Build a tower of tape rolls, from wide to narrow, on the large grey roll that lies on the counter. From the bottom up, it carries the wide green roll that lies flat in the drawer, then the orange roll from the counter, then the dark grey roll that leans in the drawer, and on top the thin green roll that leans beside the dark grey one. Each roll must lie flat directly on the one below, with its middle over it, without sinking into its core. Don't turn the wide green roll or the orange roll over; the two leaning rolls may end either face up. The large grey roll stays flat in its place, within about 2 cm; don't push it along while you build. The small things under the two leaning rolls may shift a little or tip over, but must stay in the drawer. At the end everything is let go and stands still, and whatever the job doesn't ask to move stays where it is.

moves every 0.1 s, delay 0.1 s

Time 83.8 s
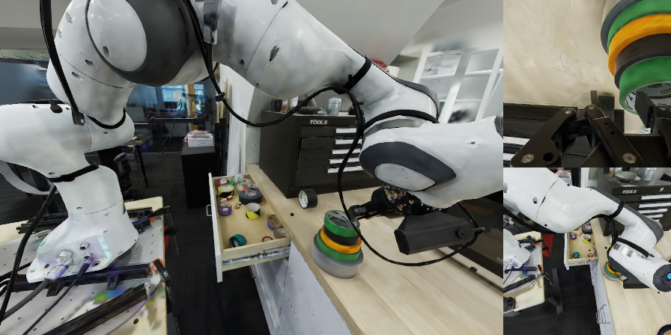C521 R578578353502578562402512487040e466481328

R495447477500500499540
R494457475500500500540
R494467476501500500532
R496481485501500500522
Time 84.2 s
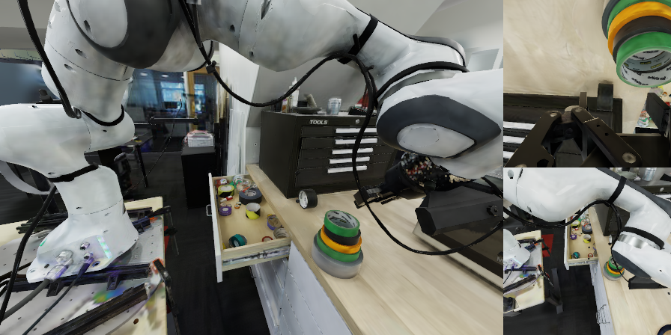C521 R578562347502579561402513487066e463476328

R497491493501500500513
R497497498
R498499500
R498499500
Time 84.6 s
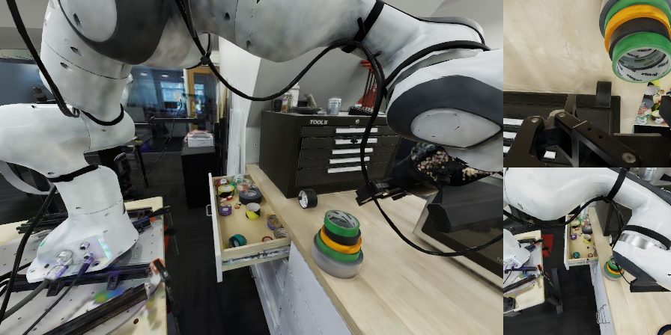C521 R577558344502579561402512487084e462476327

R498499500
R498499500
R498499500
R498499500
R498499501
R498499501
R498499502
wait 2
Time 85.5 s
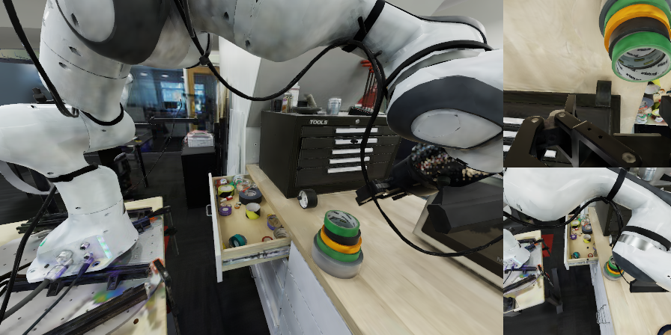C521 R577558344502578562402512487084e462475326

hold
hold
hold
hold
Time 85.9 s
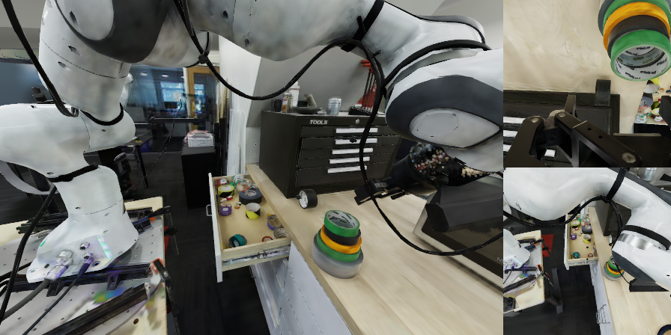C521 R577558345502578562402512487084e462475326

hold
R502501499
R502501499
R502501499
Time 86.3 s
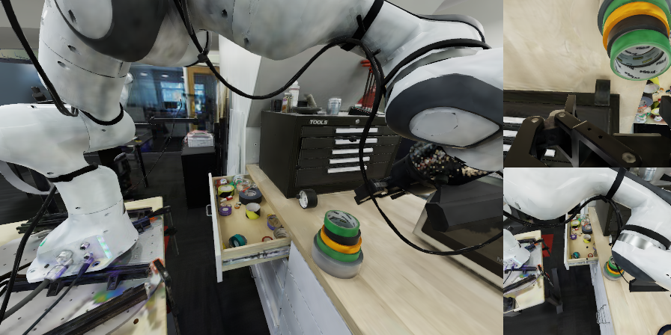C521 R576558344501578562402512487084e462475326

R502501499
R502501499
R502501499
R502501499
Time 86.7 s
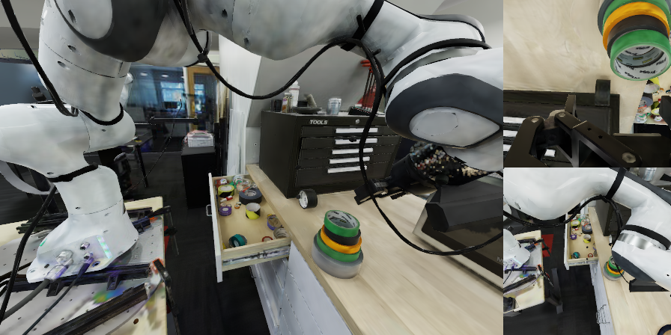C521 R576558344502578562402512487084e462475326

hold
hold
hold
hold
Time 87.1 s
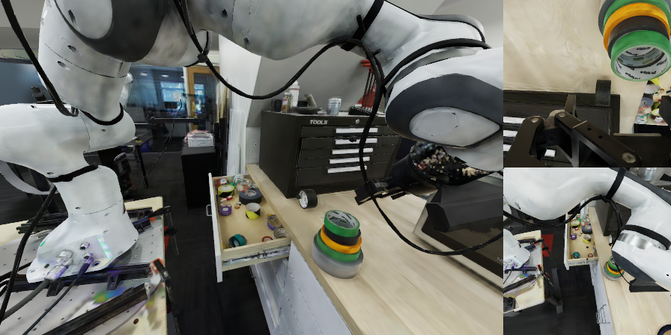C521 R577558344502579562402513487084e462475326

done
